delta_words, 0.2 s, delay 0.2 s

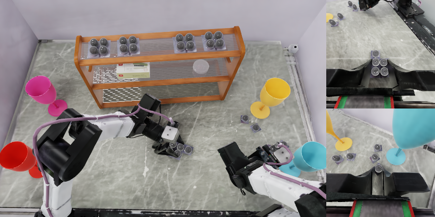R 352 821 214, 80 36 48, 51 2 -86, 23. L 49 824 251, 86 34 -39, -41 -2 -91, 50. Camera 852, -1 90 44, 100 1 0

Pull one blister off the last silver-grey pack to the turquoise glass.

R right 6 up 1 near 5 tipnear 1 cw 1 tipright 2 close 6 L close 5
